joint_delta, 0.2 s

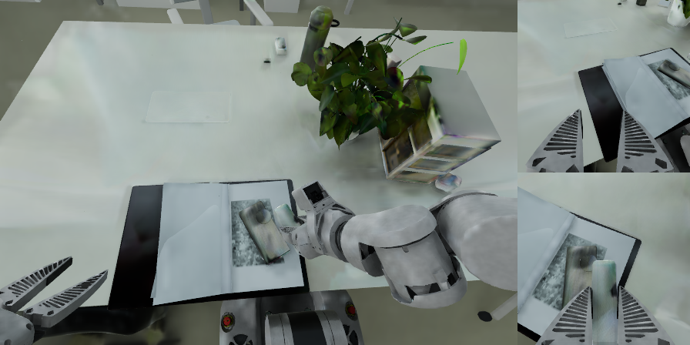R joints 34 -19 -119 -98 150 -25 -47, 530 51 82, 32 14 -94, 43 -90 1, 44. L joints 120 66 -60 -113 -50 59 -37, 446 485 148, 58 -22 -78, -35 -94 0, 69. Camera 399 174 627, 46 -8 -88, -6 -100 6

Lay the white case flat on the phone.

R482564516566520493494496 L500500500500500500500501
